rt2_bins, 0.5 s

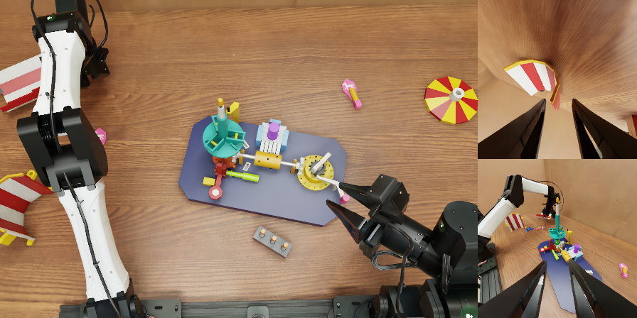R 183 -127 254, 62 72 -30, 76 -65 -1, 33. L 505 444 75, 2 60 -80, -86 -39 -32, 39. Camera 30 36 886, 33 -1 -94, -2 -100 0

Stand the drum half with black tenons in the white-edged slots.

0 128 128 128 128 128 128 161 129 134 119 129 128 128 148
